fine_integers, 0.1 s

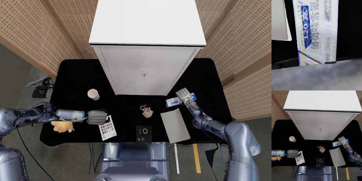R 464 -373 30, -17 -5 -99, 96 23 -17, 53, tips -9 93 122, -21 136 143, -21 85 84, -35 80 71, -51 87 61. L 333 203 130, 38 20 -90, -15 -95 -27, 91, tips -18 83 133, -13 159 137, 6 84 83, 22 84 71, 39 90 64. Camera 193 -25 891, 38 0 -93, -1 -100 0
46371,-37275,2957,-18702,-23858,2118,5315,-909,9326,12235,-2059,13623,14259,-2065,8526,8390,-3486,8049,7143,-5097,8740,6059,33309,20286,12950,-28347,2893,-5321,9077,-1756,8290,13329,-1254,15880,13656,625,8383,8326,2243,8419,7095,3942,9018,6381

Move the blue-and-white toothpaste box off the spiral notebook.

46354,-37255,2923,-18691,-23845,2125,2958,-887,9395,12141,-2059,13623,14259,-2065,8526,8390,-3486,8049,7143,-5097,8740,6059,33301,20285,12943,-28350,2881,-5331,9484,-1755,8296,13325,-1249,15863,13661,625,8383,8326,2243,8419,7095,3941,9018,6381
